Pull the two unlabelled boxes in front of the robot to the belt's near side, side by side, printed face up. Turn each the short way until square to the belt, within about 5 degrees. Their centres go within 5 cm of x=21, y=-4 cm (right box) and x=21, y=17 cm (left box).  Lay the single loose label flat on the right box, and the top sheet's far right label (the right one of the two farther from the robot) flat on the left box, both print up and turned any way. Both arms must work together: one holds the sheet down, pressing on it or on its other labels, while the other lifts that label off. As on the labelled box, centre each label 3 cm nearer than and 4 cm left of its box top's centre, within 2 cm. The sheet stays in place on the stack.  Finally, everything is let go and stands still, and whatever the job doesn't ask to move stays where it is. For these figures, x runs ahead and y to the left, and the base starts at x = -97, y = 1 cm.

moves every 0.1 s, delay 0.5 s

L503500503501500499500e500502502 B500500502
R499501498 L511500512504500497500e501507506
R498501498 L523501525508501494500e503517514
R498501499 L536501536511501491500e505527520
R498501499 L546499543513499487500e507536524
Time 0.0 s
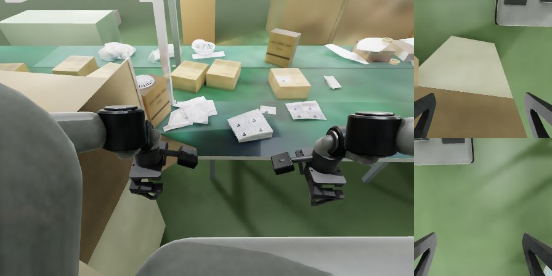C545 R564620318503600496505503600089e616530266 L467616321497600500503500400090e415529268

R499501499 L554495549515497483500e511544524
L557490553517493480500e515551523
L555486554517489478500e520558520
L548480556516485476500e525563515
L533477556515480474500e529564509
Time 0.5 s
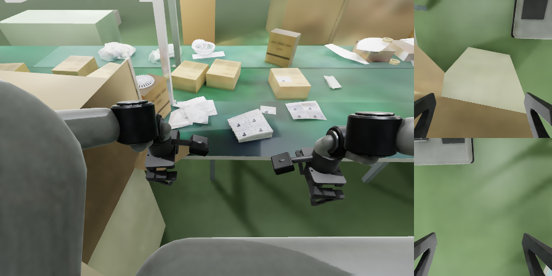C545 R564620318503600496505503600089e616530266 L480615336510598516503516401090e417539273

L514479554513475473500e533564501
L493488549509470474500e537563494
L473500541505466475500e540559489
L457513530501465477500e541553484
L445528518497464479500e542546480
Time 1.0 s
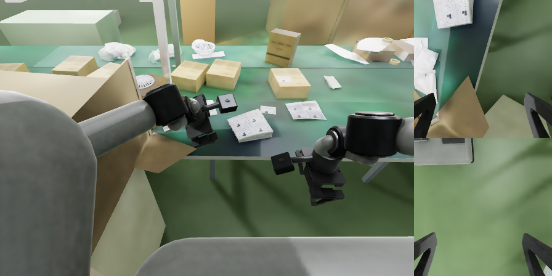C545 R564620318503600496505503600089e616530266 L503601371537573557543541420090e429569281

L440541505493465482500e540539479
L441549493491468485500e538532479
L447550484491472487500e533525480
L458547480491477490500e527518482
L471538481492483493500e520512487
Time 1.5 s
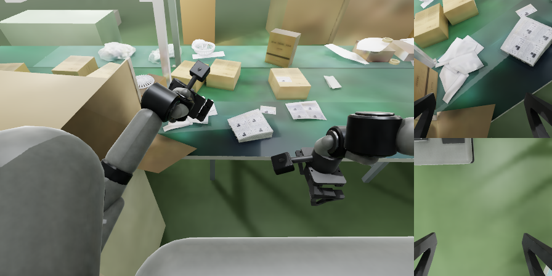C545 R564620318503600496505503600089e616530266 L485601389520555581590523462090e446593277

L485523487495490495500e512506493
L496508494498497498500e505502497
hold
hold
hold
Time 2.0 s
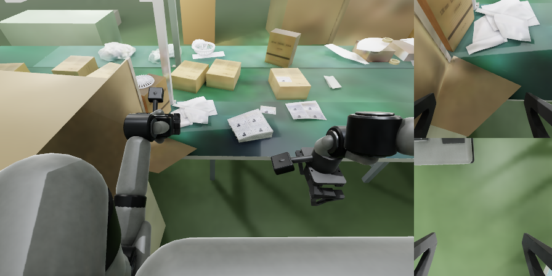C545 R564620318503600496505503600089e616530266 L457625382493565575600501508090e460606268

hold
hold
B505501497
B510501494
B515502492
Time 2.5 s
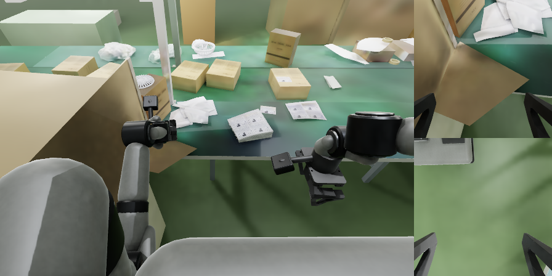C545 R564620318503600496505503600089e616530267 L457626381492566574599501510090e462607268

B518502491
B519503490
B519503489
B519503489
B518503490
B518503490
B518503490
B519503489
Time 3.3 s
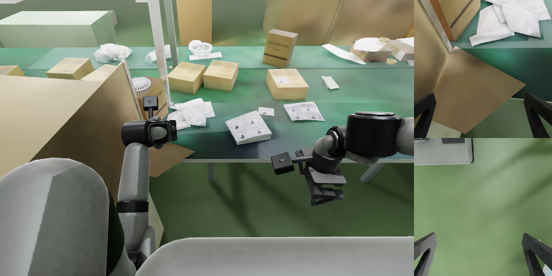C545 R565617320503600496505503600089e616527269 L457624384493567574600500509090e462604270

B519503489
B519503489
B519503489
B519503490
B519503490
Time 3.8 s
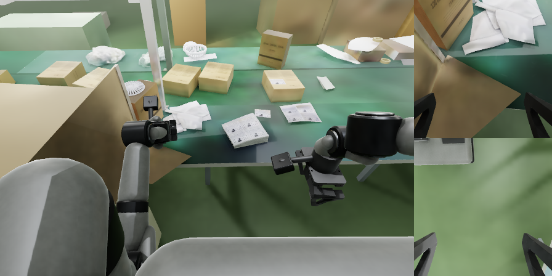C546 R566614318503600496505503600089e618524267 L459621381492567574600500510090e465601267

B519503490
B519503489
B518503489
B518503489
B518503489
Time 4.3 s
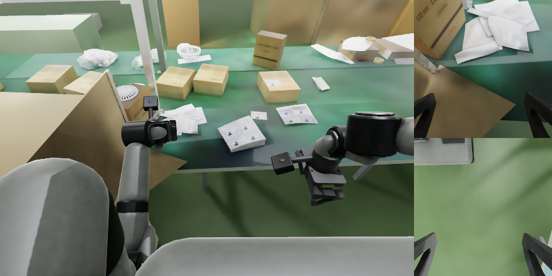C545 R564616318503600496506503600089e615526266 L457623382493567574600500509090e462603268

B519503490
B519503490
B519503490
B519504490
B519504490
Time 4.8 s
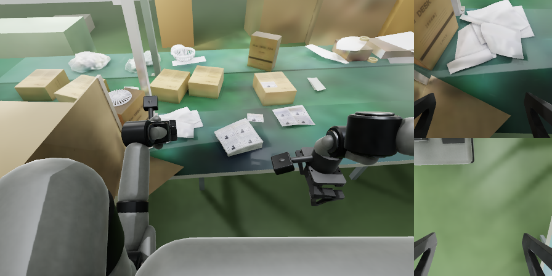C546 R564620322503600496505503600089e615530271 L456627385492567574600500510090e462608271

B519504489
B519503489
B519503489
B519503489
B519503490
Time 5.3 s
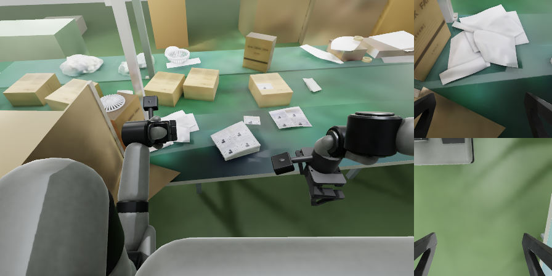C545 R565618320503600496505503600089e617528268 L458625383492567574600500510090e463605269

B519502490
B518502490
B518502489
B518502489
B519502489
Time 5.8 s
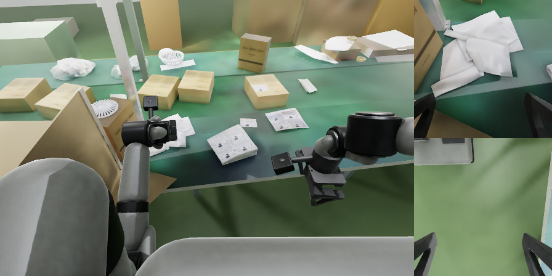C545 R562619321503600496504503600089e614529270 L454626384492567574599500510090e460606270

B519502489
B519502490
B519502490
B519502490
B519502490
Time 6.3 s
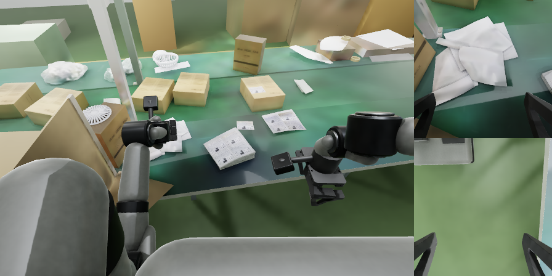C545 R563618320503600496505503600089e614528269 L456625384493567574600500509090e461605270

B519502489
B519502489
B519501489
B519501490
B519501490
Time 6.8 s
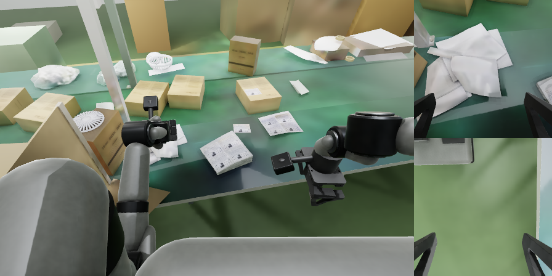C545 R565617321503600496505503600089e616527269 L457623384493567574600500510090e463604270

B519502490
B519502490
B519502490
B519502489
B519502489
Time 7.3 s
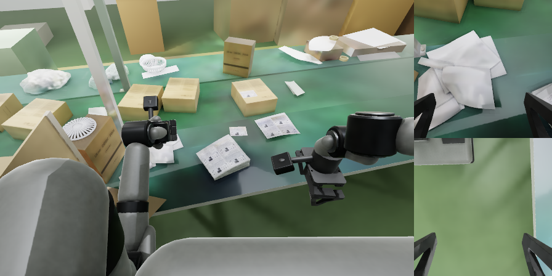C546 R565617321503600496506503600089e615528269 L458624386493567574600500509090e462605271

B519502489
B519502489
B519502490
B519501490
B519501490
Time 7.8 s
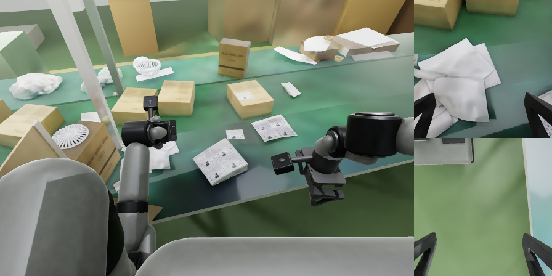C546 R566619317503600496505503600089e617529266 L459626381493567574600500510090e464607267

B519501490
B519502489
B519502489
B519502489
B519502490
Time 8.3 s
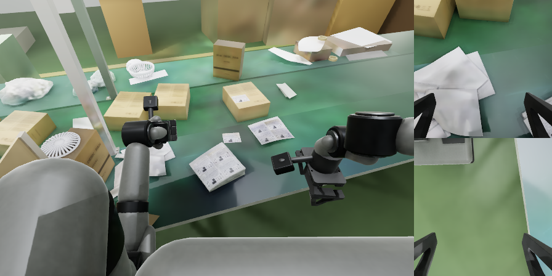C547 R566621320503600496504503600089e617531269 L457628383492567574599500510090e464609269

B519502490
B519502490
B519502489
B519502489
B519502489
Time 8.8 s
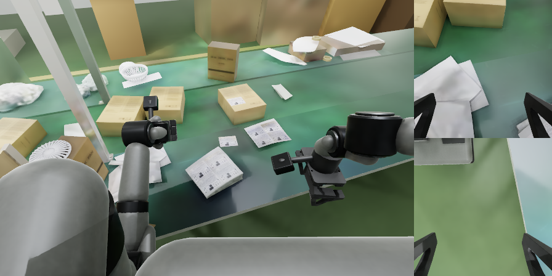C546 R564616318503600496505503600089e615526267 L457623382493567574600500509090e462603268

B519502490
B519502490
B519502490
B519502489
B519501489
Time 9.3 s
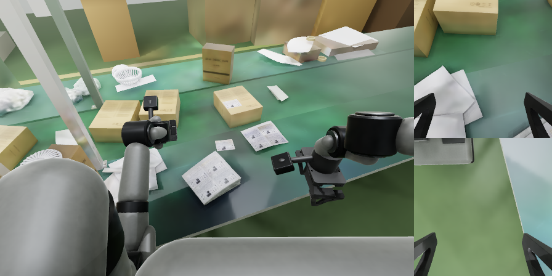C546 R564619319503600496505503600089e615529268 L456626383493567574600500510090e462606269

B519501489
B519501489
B519502490
B519502490
B519502490
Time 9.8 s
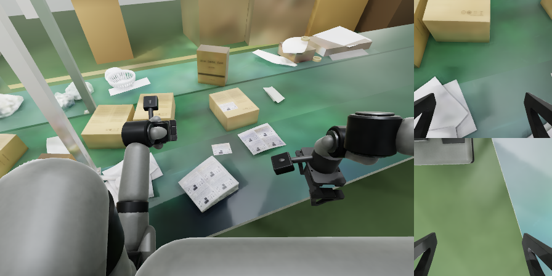C546 R564618322503600496505503600089e615528270 L457624386493567574600500509090e462605271

B519502489
B519502489
B519502489
B519502490
B519502490
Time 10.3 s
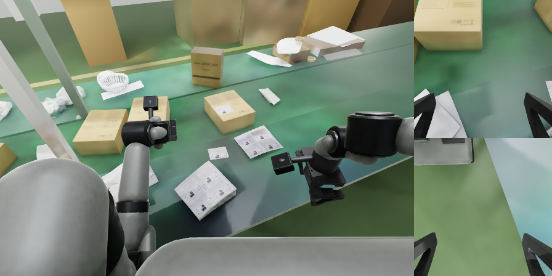C546 R564618319503600496505503600089e615528267 L457625383493567574600500509090e462605269

B520502490
B520502489
B520502489
B519502489
B519502489
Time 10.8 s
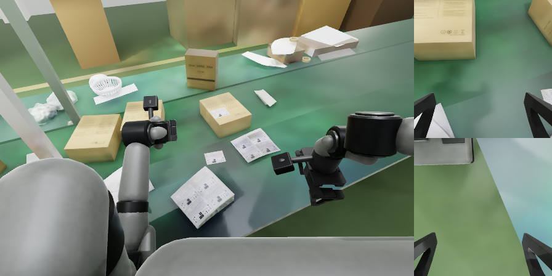C546 R561618323503600496504503600089e613528272 L453625386492567574599500511090e460605272

B519502490
B519502490
B519502490
B519502489
B519502489
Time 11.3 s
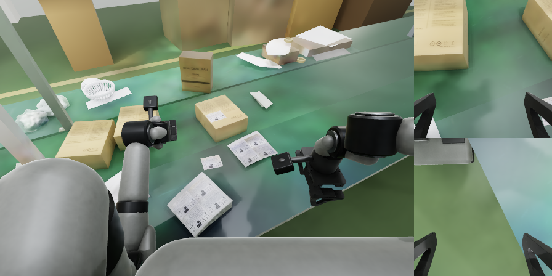C545 R563617322503600496504503600089e615527270 L455624384492567574599500510090e461604270

B519502489
B519502490
B519502490
B519502490
B519502489
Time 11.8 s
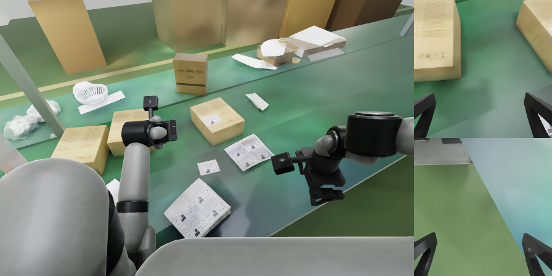C546 R564620317503600496505503600089e615530265 L456627380492567574600500510090e462607265

B519502489
B519502489
B519502489
B519502490
B519502490
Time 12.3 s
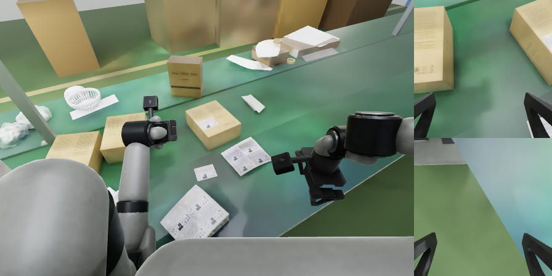C545 R564617320503600496503503600089e616527269 L456624382491567574599500511090e463605268

B519502490
B519502489
B520502489
B520502489
B520502490
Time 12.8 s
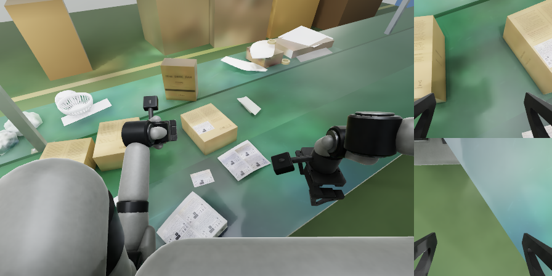C545 R565618320503600496505503600089e616528268 L458625384493567574600500509090e463606269

B519502490
B519502490
B519502489
B519502489
B519502489
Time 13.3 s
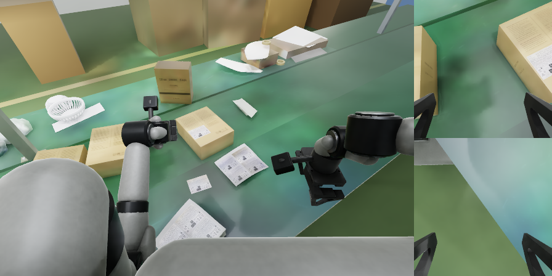C546 R562620318503600496506503600089e613530266 L455626383493567574600500508090e459607269

B519502490
B519502490
B519502490
B519502489
B519502489
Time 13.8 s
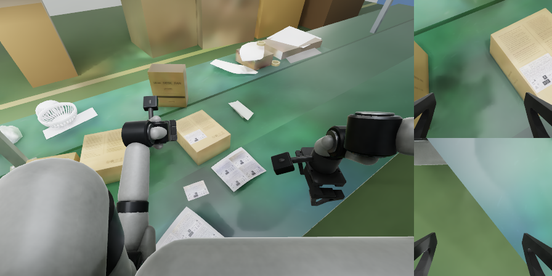C545 R562617319503600496505503600089e613527268 L455624383493567574600500509090e460604269

B519502489
B519502490
B519502490
B519502490
B519502489
